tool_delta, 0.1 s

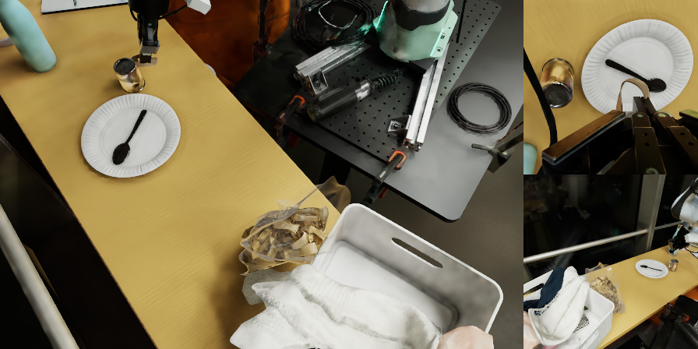R -239 732 649, -24 95 -22, 24 -16 -96, 4. Camera 919, 0 89 46, 100 0 0

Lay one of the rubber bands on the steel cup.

R480459519499500499497
